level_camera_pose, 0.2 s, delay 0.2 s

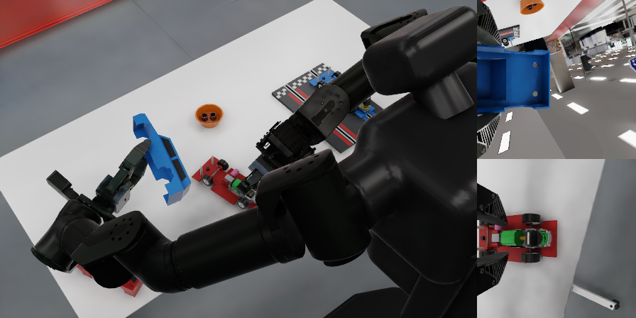R 9 1105 811, -35 90 27, -61 1 -80, 36. L -201 976 817, 55 -16 82, 18 -94 -30, 80. Camera 1170, -1 78 62, 100 1 0
R502776453465590527439501420036 L450744454555484582518406470080

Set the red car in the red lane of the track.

R501778453465590528439501420036 L450745455555484582518406470068
